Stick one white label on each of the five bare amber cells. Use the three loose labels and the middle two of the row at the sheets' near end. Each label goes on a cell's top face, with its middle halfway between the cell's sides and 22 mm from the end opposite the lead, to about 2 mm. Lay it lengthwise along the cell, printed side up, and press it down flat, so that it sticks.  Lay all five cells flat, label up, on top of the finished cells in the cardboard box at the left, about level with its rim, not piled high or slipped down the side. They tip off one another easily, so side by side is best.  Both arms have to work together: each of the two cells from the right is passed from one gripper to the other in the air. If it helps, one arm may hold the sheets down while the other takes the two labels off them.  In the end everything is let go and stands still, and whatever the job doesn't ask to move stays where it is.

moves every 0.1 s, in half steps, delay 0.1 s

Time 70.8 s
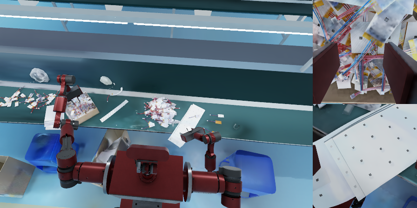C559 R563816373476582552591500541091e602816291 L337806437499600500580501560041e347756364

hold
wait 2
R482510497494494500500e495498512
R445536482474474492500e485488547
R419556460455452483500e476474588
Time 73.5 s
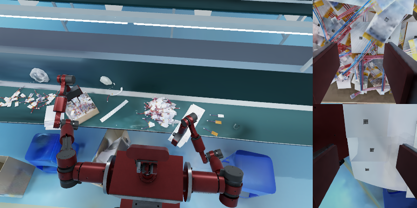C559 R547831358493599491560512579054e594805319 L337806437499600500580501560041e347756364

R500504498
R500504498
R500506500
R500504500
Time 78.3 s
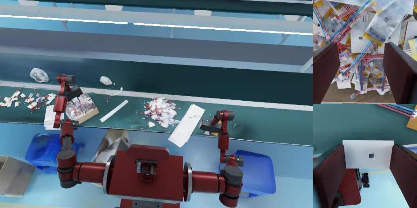C559 R613828375497600499595502469041e626800315 L337806437499600500580501560041e347756364

R575510495500530496500e532496478
R514502497
hold
hold
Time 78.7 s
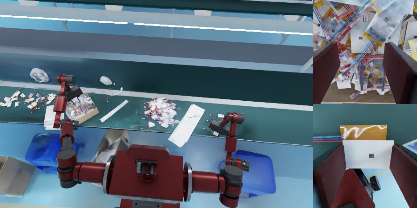C559 R627830374500600500586500449041e633799310 L337806437499600500580501560041e347756364

hold
R502502504
R504504506
R504504504500498498500
R502504504
R502504504
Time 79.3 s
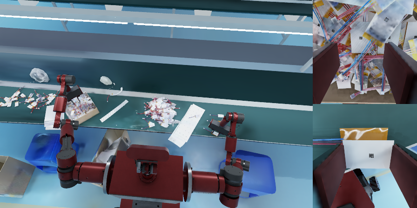C559 R628831375500600500586500450041e633799310 L337806437499600500580501560041e347756364

R502504504500498500500
R504504504
R504504502
hold
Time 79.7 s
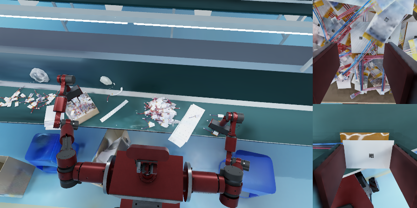C559 R628832376500600500587500450041e633799310 L337806437499600500580501560041e347756364

R500502500
R500504500
R500506500
R500506500
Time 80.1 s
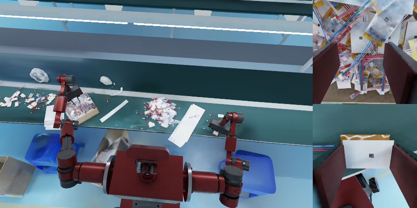C559 R628832376500600500587500450041e633799310 L337806437499600500580501560041e347756364

R500506500
R500504500
hold
hold
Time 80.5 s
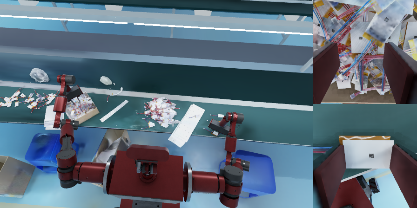C559 R628833376500600500587500450041e633799310 L337806437499600500580501560041e347756364

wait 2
R500506502
R502510502
R502508500
R500506500
R500506500
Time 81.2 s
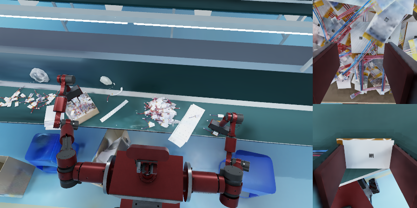C559 R629834377500600500587500450041e633800309 L337806437499600500580501560041e347756364

R500508500
R500508500
R500506500
hold
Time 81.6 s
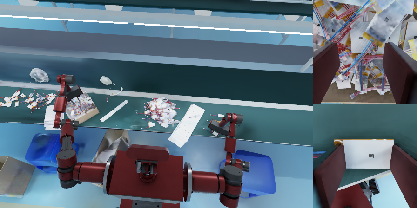C559 R629836377500600500587500450041e633800308 L337806437499600500580501560041e347756364

R500502500500500500514
R500502500500500500506
hold
hold
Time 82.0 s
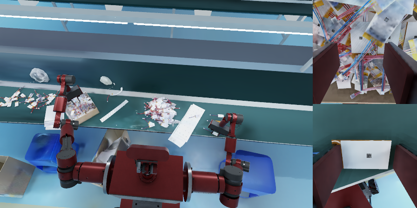C559 R629836377500600500587500451047e633800308 L337806437499600500580501560041e347756364

hold
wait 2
R498490500
R500478500
R500484500
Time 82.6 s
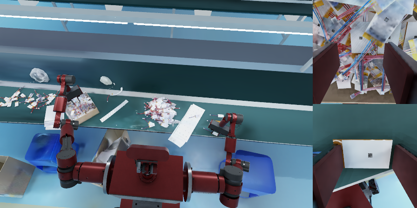C559 R629835376500600500587500451047e633800309 L337806437499600500580501560041e347756364

R500496500
hold
hold
R500500500500544500461
